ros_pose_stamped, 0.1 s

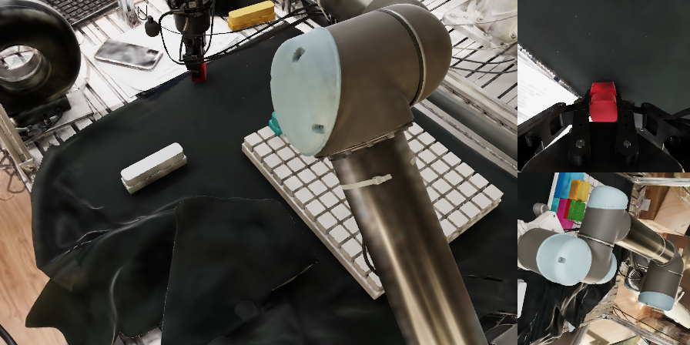R 834 -40 27, 0 0 -100, -70 71 0, 32. Camera 133 387 716, 45 -40 -80, -65 -76 2
pose: {position: {x: 0.8341, y: -0.0404, z: 0.0271}, orientation: {x: 0.379, y: -0.926, z: -0.001, w: 0.000}}
gripper: {position: 0.0318}

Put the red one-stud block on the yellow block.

pose: {position: {x: 0.8341, y: -0.0404, z: 0.0318}, orientation: {x: 0.378, y: -0.926, z: -0.001, w: 0.001}}
gripper: {position: 0.0000}
